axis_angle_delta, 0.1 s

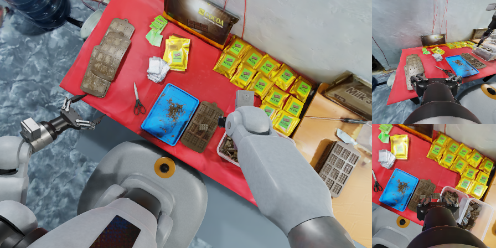R 483 -122 114, 10 4 -99, 43 -90 1, 36. L 296 330 122, 78 -22 -59, -27 -96 0, 102. Camera 355 -19 895, 6 3 -100, 50 -87 0

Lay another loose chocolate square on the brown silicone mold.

right position: -0.1 2.8 -1.1; rotation: 0.05 0.19 0.98 0.7; gripper: 2.4
